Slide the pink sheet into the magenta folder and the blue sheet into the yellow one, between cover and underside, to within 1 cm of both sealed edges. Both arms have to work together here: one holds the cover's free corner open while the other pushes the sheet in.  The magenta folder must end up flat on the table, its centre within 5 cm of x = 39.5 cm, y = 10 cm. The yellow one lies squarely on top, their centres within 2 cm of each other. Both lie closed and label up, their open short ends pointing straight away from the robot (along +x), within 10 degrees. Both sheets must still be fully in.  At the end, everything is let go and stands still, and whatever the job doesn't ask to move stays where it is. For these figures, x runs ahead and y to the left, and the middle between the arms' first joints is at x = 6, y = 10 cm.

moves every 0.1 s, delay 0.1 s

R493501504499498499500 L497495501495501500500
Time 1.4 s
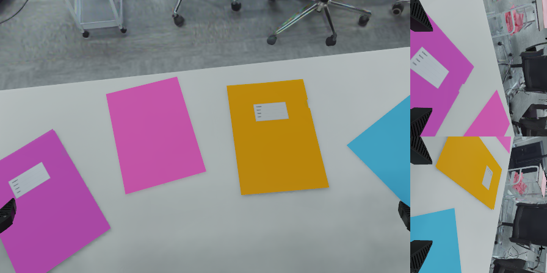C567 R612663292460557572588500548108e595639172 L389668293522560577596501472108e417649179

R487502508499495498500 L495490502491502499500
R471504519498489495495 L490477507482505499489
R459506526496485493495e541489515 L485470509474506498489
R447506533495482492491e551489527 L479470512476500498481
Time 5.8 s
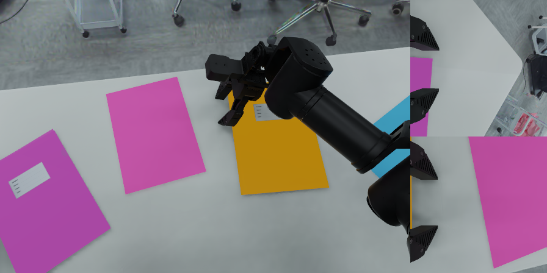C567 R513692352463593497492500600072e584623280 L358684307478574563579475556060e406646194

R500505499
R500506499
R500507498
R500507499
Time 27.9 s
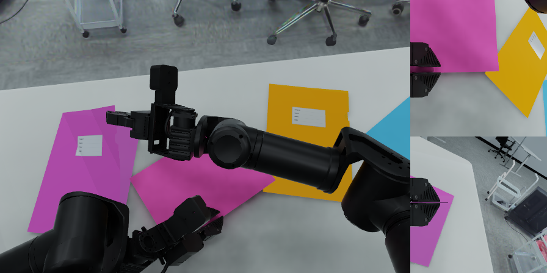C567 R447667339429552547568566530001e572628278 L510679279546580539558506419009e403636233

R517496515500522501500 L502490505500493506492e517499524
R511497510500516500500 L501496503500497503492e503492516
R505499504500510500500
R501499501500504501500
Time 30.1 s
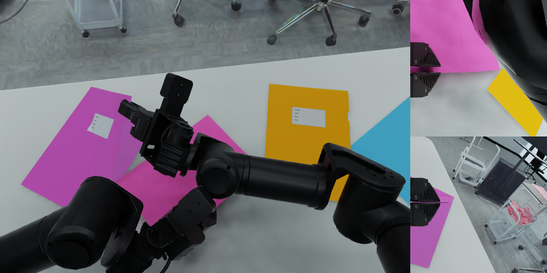C567 R453667344442551563573567512001e571632275 L503678285538582543561513422009e402633237

R507508501 L484509508506499497492e474488475
R506508501 L487511507509499495492e471486467
R504504501 L489516499508500494492
R502502501 L489518497508500493492
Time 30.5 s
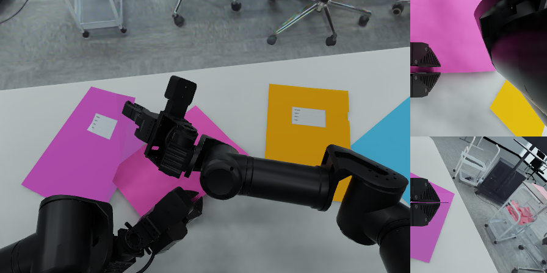C567 R455669344442551563573567512001e572633275 L496681290541573555564520426009e393629226

R502501501 L488516497506498494492
L486515497504497496492
L484509504503494498492
L481506505502492500492
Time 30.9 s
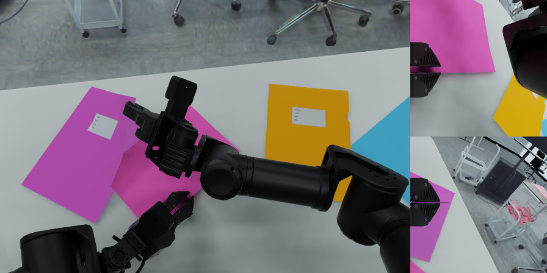C567 R455669344442551563573567512001e572633275 L490686291541566563569523431009e387624216

L482502507502491501492
Re500496504 L482500507502492501492
Re500495504 L485499506501493501492
L485499506501494501492
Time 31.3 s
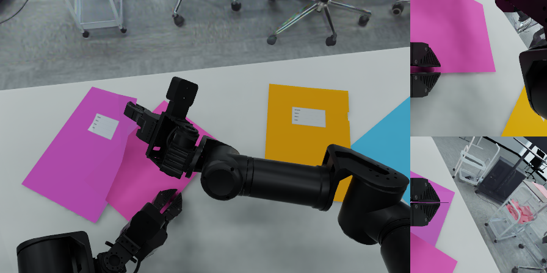C567 R456670344442552563573567512001e572632275 L484687293533565569576525440009e386623213

R499498500 L486499506502494502492
L485499506502494502492
L486499505502495502492
L485499507502495502492
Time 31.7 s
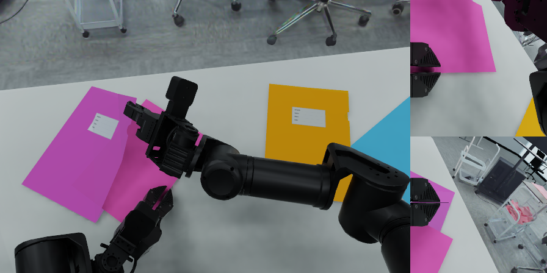C567 R455670345442551564573567512001e572632275 L477687296525564573580529447009e386622212

L485499507502495502492
L484498508502495503492
L484499507502495503492e500502495
L484499508503495503492e500502495
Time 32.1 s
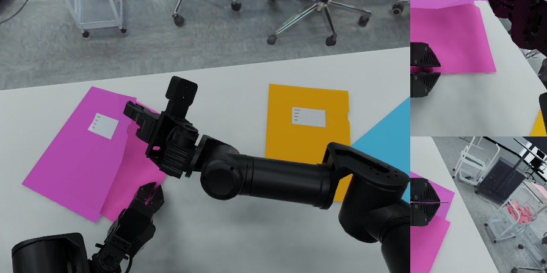C567 R455670345442551564573567512001e572632276 L471687298516563576582534454009e385622212

L485499507503496503492
L485499508503498504492
L483499509503499504492
L482498509503500504492
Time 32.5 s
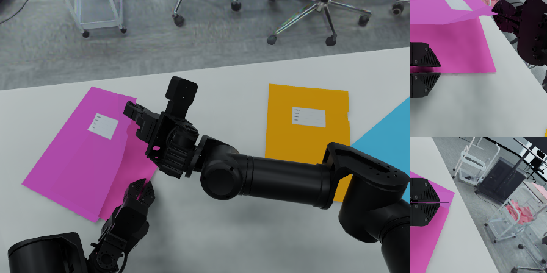C567 R455670344442551563573567512001e572632276 L463687301509561579582541459009e385621210

L483498509503500504492
L484498510503500504492
Re500495504 L488497508502500502492
Re500495504 L492497506502500501492
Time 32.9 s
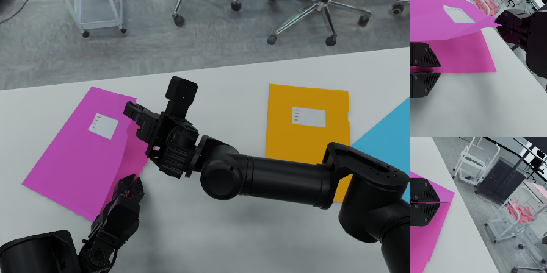C567 R455670344442551563573567512001e572631276 L457688303505560580579546460009e384618210

L497497504
L500498502
L500499501
hold
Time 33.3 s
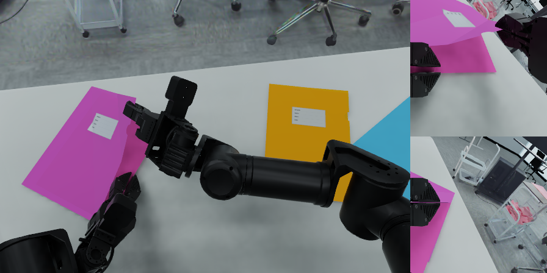C567 R455669345442551564573567512001e572631276 L456687304504559581579547461009e383617210

hold
hold
hold
hold
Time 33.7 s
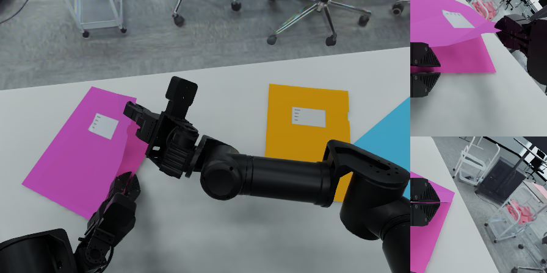C567 R455670344442551563573567512001e572630276 L456687304505559581579547461009e383617210

L500500500500500500505
hold
hold
hold
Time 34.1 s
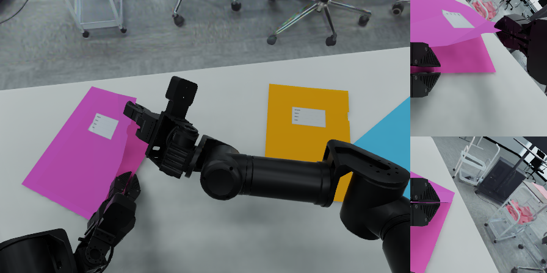C567 R455670344442551563573567512001e572630277 L456687304505559581579547461009e383617210

hold
L500500500500500500514
L501500499
L504498498500500500508
L507496496
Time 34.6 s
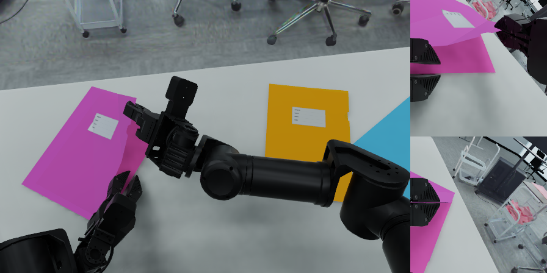C567 R455670344442551563573567512001e572630277 L456687304504559581579548461020e383617210

L514490492
L517485488
L515473483
L510466480
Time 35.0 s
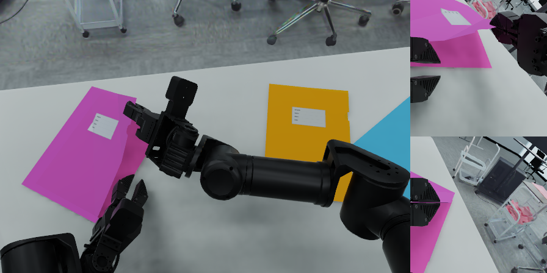C567 R455670344442551563573567512001e572630277 L460683300504559580579547461020e383616210

R499495499 L495462477499502497500
R498490498 L483463473498503495500
R496477496 L466470471497503492500
R495467495499501500500 L459479468494504489500
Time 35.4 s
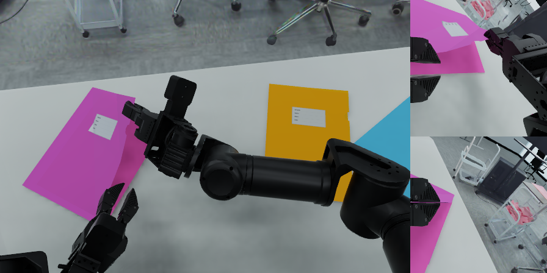C567 R455666343443552563574566512001e572629278 L456666290512559580582539458020e379589205

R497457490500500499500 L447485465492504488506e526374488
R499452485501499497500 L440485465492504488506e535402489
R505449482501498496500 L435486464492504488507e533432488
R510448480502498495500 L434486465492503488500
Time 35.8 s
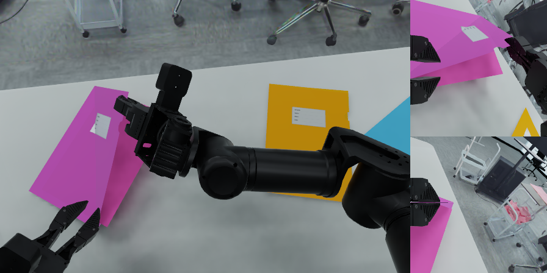C567 R456649337445555563577563511000e574623281 L438659276531562572584518448025e386551200

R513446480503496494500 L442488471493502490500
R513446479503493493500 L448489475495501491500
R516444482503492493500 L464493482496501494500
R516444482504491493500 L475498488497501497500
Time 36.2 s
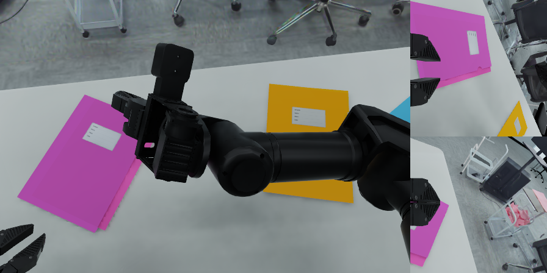C567 R462630328446560559582554520000e578611286 L418654265542562566583502445027e391543198

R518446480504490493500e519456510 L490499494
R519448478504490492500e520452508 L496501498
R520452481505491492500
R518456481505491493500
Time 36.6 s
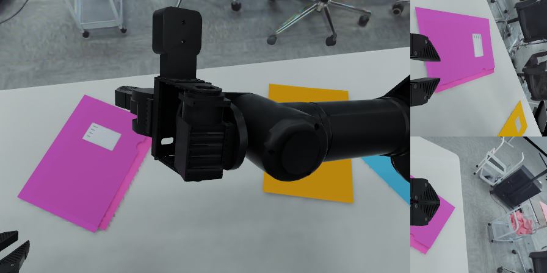C567 R470611319445564554583543534000e585596290 L416653264544562566583501444027e392543198

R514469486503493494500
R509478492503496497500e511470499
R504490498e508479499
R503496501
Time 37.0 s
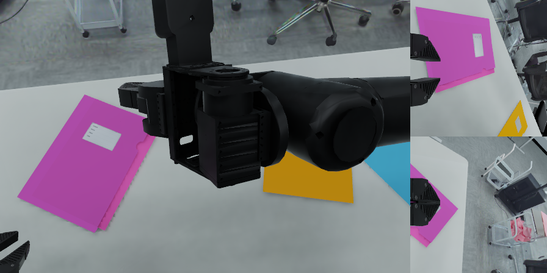C567 R474602315444565552583538541000e589587290 L416653264544562565583501444027e392543198

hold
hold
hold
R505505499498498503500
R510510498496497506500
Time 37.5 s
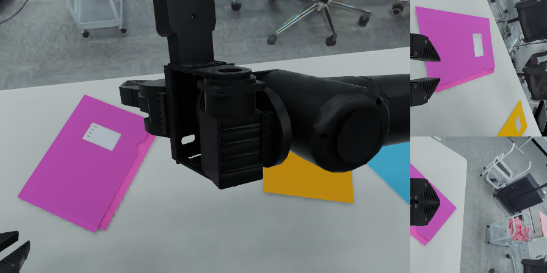C567 R474602315444564552582539542000e592586289 L416653264544562565583501444027e392543198

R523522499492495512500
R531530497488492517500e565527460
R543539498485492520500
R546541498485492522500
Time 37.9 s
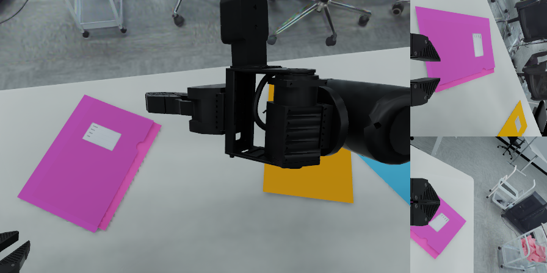C567 R484611313423554533563564544000e613594276 L416653264544562565583501444027e392543198

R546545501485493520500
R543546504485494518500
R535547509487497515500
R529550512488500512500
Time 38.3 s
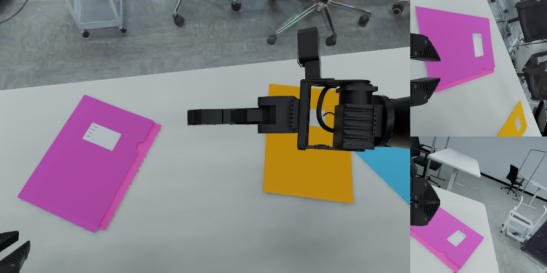C567 R499626314407534515537586534000e629599259 L416653264544562565583501444027e392543198

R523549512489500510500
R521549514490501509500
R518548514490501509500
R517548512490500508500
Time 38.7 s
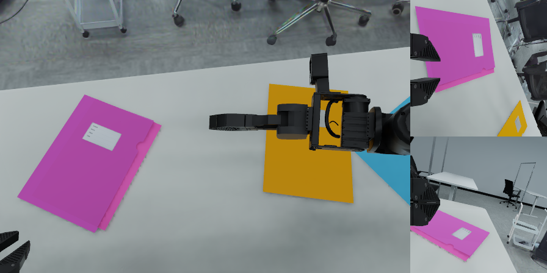C567 R507643319403521511523595522000e629604257 L416653264544562565583501444027e392543198

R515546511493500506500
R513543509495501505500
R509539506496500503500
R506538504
